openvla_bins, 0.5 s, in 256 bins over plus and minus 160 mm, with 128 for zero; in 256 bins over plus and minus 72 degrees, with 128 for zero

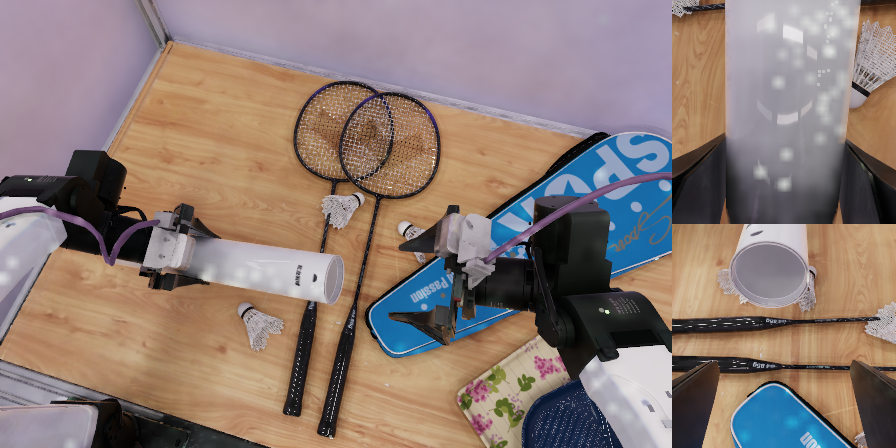R 87 72 549, -93 -7 36, 21 -90 37, 87. L -195 54 658, 84 26 48, -17 96 -22, 64. Camera 745, 0 -37 -93

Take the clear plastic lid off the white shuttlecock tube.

113 128 137 128 128 129 255 128 128 128 128 128 128 69
